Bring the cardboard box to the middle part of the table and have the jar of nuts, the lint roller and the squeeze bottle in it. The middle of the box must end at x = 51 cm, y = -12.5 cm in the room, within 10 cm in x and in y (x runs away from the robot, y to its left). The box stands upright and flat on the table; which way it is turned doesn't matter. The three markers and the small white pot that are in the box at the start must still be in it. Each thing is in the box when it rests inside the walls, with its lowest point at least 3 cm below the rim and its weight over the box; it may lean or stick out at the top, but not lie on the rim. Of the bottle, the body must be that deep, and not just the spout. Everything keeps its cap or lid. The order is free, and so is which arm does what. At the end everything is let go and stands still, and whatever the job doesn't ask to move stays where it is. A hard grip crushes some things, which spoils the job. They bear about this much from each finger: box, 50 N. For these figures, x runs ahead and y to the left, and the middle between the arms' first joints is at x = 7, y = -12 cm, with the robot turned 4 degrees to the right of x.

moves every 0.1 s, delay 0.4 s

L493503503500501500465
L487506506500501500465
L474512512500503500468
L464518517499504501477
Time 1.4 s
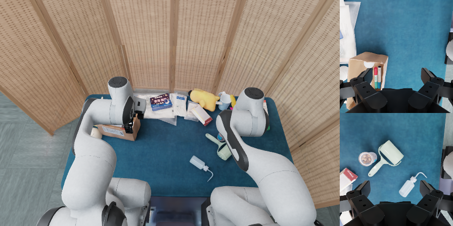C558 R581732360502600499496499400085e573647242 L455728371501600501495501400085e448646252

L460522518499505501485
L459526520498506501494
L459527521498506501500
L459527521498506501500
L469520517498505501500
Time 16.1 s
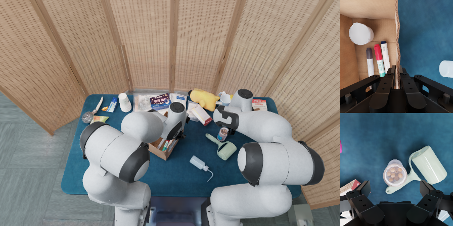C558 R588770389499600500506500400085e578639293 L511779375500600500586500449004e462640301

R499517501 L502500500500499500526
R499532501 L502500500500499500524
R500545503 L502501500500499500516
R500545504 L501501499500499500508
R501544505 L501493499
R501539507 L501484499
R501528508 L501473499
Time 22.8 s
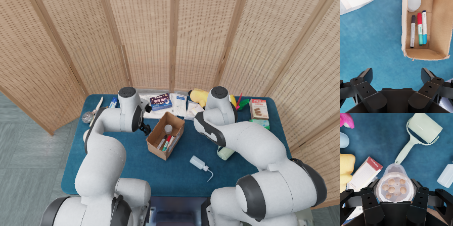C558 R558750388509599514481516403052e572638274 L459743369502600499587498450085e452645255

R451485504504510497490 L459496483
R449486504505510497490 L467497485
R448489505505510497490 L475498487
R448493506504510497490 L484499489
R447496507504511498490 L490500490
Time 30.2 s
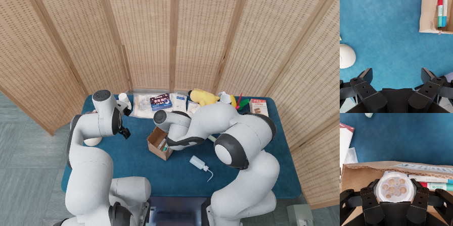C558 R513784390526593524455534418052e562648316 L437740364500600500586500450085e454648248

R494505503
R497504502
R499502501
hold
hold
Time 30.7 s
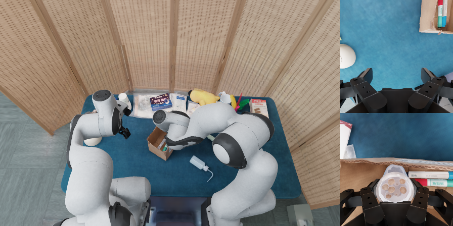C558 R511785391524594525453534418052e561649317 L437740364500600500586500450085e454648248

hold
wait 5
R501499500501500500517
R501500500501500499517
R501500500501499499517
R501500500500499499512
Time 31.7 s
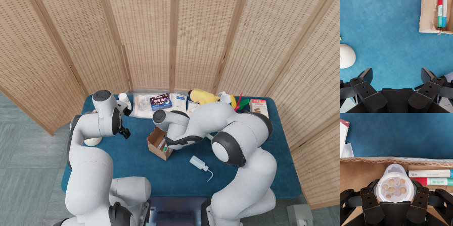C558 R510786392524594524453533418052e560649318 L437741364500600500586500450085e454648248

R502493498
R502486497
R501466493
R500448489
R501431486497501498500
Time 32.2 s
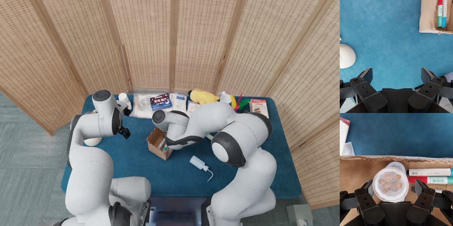C558 R509785392524594525453534418069e560649317 L437741364500600500586500450085e454648248

R505422484496501496500
R516422484492503495500
R524427486489505495500
R538451489486506495500
R548474492485507495500
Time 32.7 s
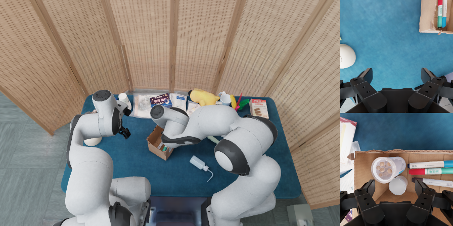C558 R506766391523594524450533420069e562644306 L437741364500600500586500450085e454648248

R544494493486505496500
R543513495486505497500
R541523495486504498500
R542530494485505498500
R542536494485505498500
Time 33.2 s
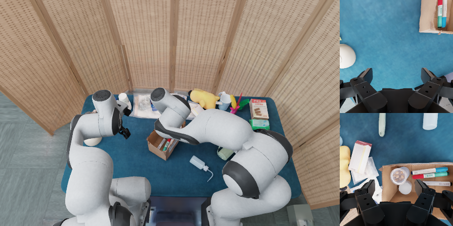C558 R517749389529595513444528422069e564640295 L437741364500600500586500450085e454648248

R541539494485505498500
R540540494485505498500
R529529494488503499500
R529528495488503499500
R530528496488503498500
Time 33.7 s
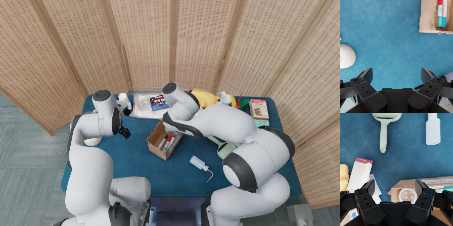C558 R531757390532595500439521424069e566641299 L437741364500600500586500450085e454648248

R535531497487504498500
R528525498489502498500
R530526500489502498500
R532526501488503498500
R536528501487503498500
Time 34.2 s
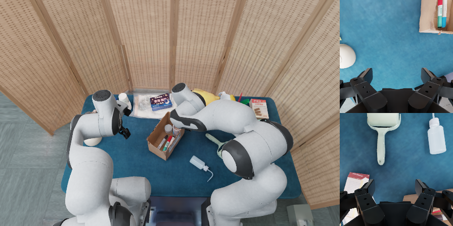C558 R544769389533593486433513427069e568644308 L437741364500600500586500450085e454648248

R528523501489502499500
R528521501490502499500
R526517501490502499500
R525514500490501499500
R523512500491501500500e502510517
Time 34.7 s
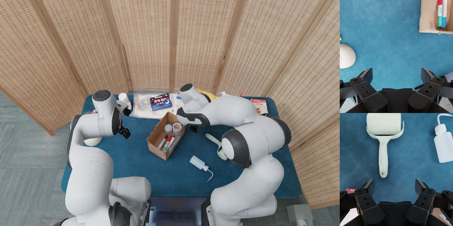C558 R555778390533591476428508431069e570647316 L437741364500600500586500450085e454648248

R520510499491500500500e502509515
R516508498492500500500
R511506497492500500500
R508505496493500500500
R508504496493499501500
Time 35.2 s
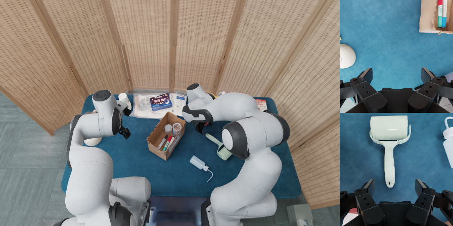C558 R563782391534589470426506433069e572650322 L437741364500600500586500450085e454648248

R509503496493499501500
R510503496493499501500
R508503496493499501500
R505502496494499501500
R503502495494499501500
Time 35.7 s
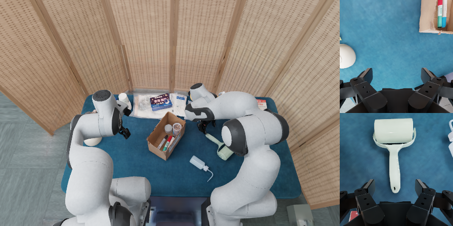C558 R567784391534588467425504434069e572651324 L437741364500600500586500450085e454648248

R501501495495499501500
R501501495495499501500
R501501495495499501500
R500501496496499502500
R499502497497499502500
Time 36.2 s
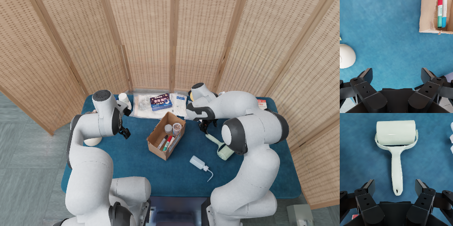C558 R568784392534588465424504435069e573652325 L437741364500600500586500450085e454648248

R499501498
hold
hold
hold
hold
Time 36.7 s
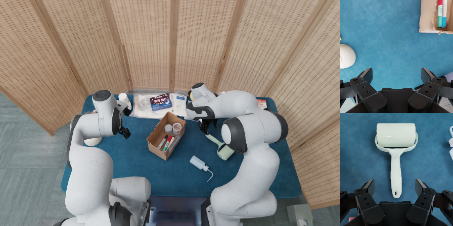C558 R569785391534586463425500433069e573652326 L437740364500600500586500450085e454648248

hold
hold
hold
hold
hold
hold
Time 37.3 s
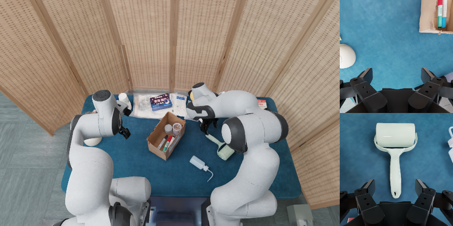C558 R569785391533587462425499434069e573653326 L437741364500600500586500450085e454648248

R502508498
R504517496
R506528494
R507535493
R508537494
R508533496
R508528498503500498500
R507522500503500498500
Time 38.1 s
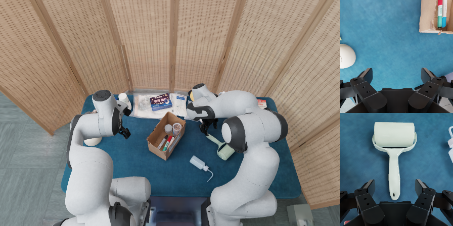C558 R569789389532586461425498434069e573654328 L437741364500600500586500450085e454648248

R507518501504500498500
R507516502504500498500
R507516501504500497500
R507516501504500497500
R507516500504500498500
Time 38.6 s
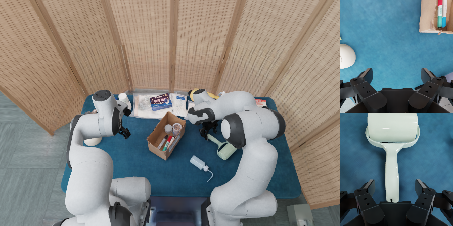C558 R570797387531586459425496434069e574657332 L437741364500600500586500450085e454648248

R506514501504500498500
R505511501504500498500
R505508502504500498500
R505506502504500498500
R505506502504500498500
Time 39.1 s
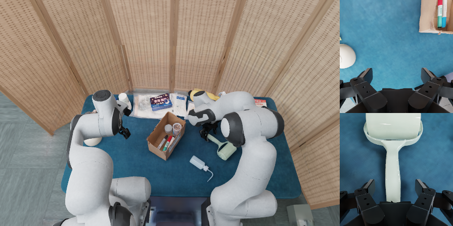C558 R571801386531586460425496434069e575658333 L437741364500600500586500450085e454648248

R505506502504500498460
R504505501503500498460
R502503500502500498460
R500501500501499499460
R499500500500499499460
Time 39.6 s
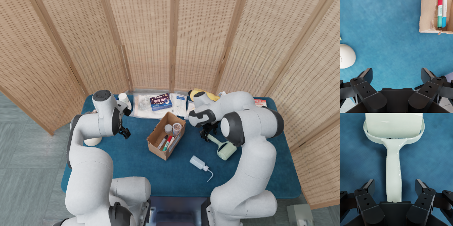C558 R572802387532587461425498434061e575659334 L437741364500600500586500450085e454648248

R498499500500499499462
R499499500500500500472
R500499500500500500473
R500499500500500500473
R500499500500500500473
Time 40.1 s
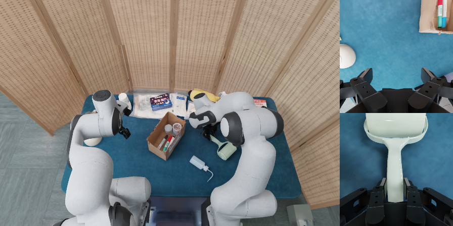C558 R572803387533587463425500433027e574658334 L437741364500600500586500450085e454648248

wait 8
R499491500
R499484500500500501490
R495465500504499505490
R490448498506498509490
R481434495510497515490
R475427491513495519490
R471426488515494522490
R470428485516494522490
